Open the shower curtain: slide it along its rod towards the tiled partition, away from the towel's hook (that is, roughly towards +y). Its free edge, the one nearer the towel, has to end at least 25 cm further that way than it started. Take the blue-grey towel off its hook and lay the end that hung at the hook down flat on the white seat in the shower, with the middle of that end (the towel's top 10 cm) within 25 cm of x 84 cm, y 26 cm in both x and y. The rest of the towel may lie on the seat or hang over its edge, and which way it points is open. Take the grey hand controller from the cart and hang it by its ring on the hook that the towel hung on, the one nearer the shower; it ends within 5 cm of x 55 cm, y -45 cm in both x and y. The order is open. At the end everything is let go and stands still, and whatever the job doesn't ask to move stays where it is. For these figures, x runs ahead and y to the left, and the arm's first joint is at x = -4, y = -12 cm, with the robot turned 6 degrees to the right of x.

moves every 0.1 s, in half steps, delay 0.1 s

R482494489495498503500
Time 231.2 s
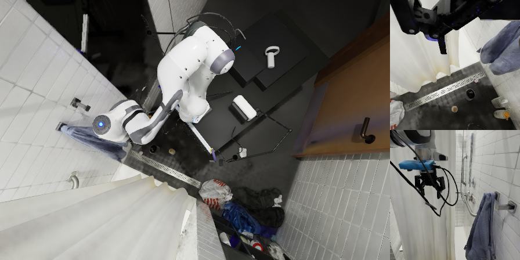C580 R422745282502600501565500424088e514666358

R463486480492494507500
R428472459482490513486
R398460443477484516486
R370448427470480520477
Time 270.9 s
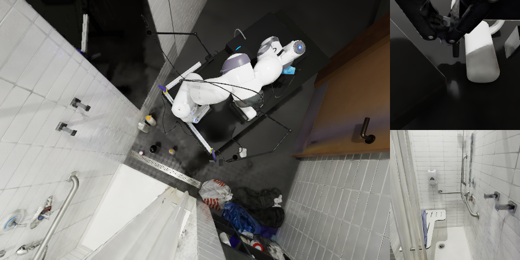C580 R632799420501595531400499504061e549685333

R512558541506500499500
R513540539506502499500
R514526531506502499500
R513516527506502499500
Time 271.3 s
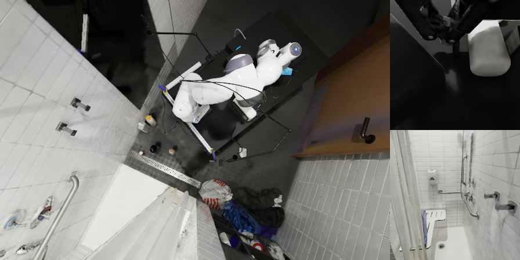C580 R632806422501595531400499504061e553688334

R513512523506500499500
R513512523506500499500
R510512522506500499500
R509512520
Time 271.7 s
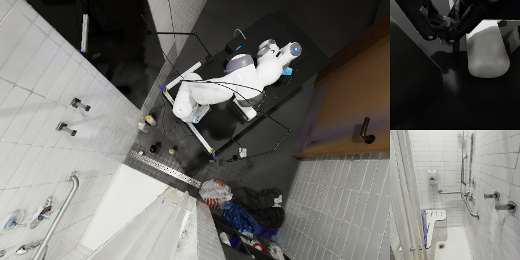C580 R632806423501595531400500504061e553689334

R506510515
R505506509
R504502502
hold
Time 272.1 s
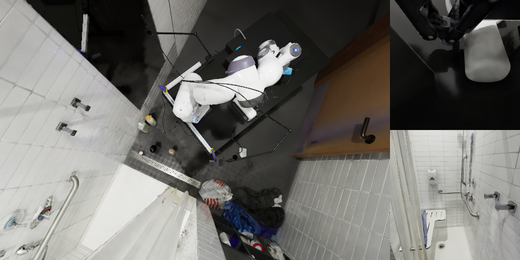C580 R633808425501594533400500504061e555691334

hold
hold
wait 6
R497500499498500501460
R497500499498500501460
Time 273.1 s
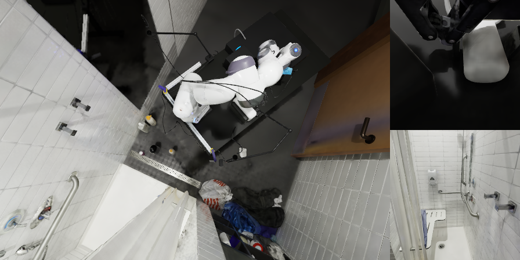C580 R634807426501594534400500504059e555691335

R496502498498500501460
R494502494498500501460
R491498489498500501462
R491498489498500501462
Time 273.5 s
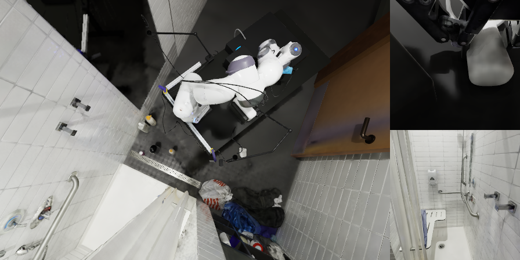C580 R634807426502594534400500504039e555691335

R491498489498500501462
R491498489
R491498489
R491498489
R491498489
R491498489
R491498492
R493498495
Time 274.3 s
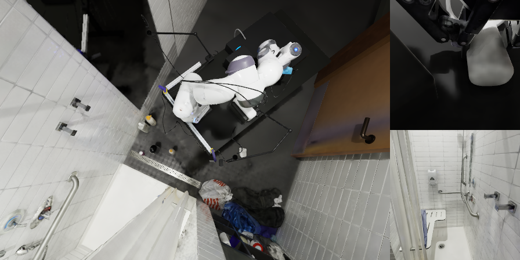C580 R634807426502594533400500505039e555691335

R495498499
R497498502
R498498504
R498498504
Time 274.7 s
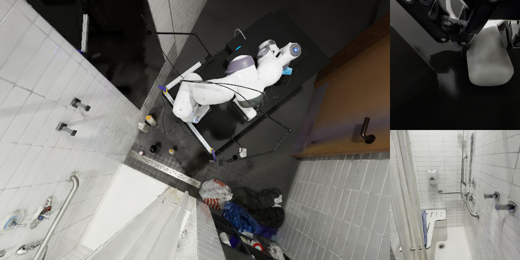C580 R633807425502594533400500505039e554690334

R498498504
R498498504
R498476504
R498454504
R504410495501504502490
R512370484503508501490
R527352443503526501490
